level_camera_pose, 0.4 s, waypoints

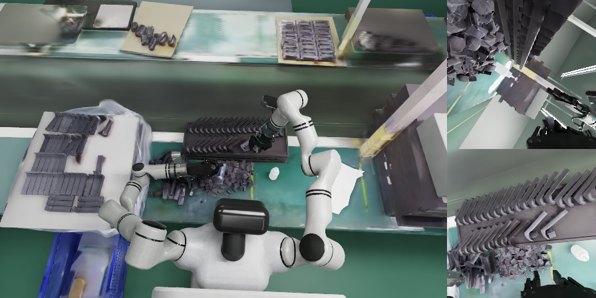R 145 990 514, -25 97 -1, 96 24 -15, 31. L 0 1016 442, 100 -2 8, -6 -84 54, 13. Camera 1233, 1 89 46, 100 -1 0
R536747378475597499596524485031 L500754360600498508494416554013

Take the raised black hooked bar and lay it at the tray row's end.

R529739371458590492585536462032 L505752363596489527473432568000
